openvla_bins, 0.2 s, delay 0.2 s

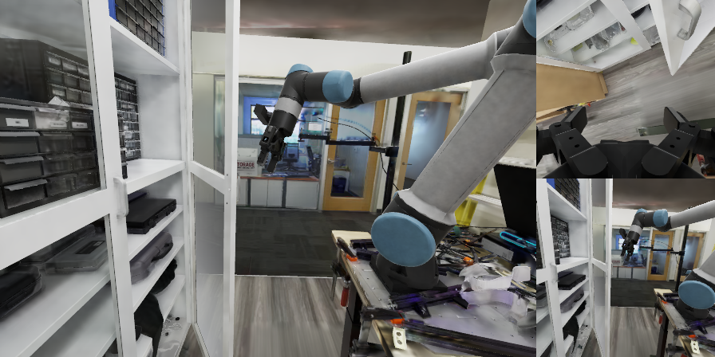R -6 -34 624, -35 93 -7, 29 18 94, 85. Camera 166, 5 -98 -20

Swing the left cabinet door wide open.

117 125 146 134 105 155 255
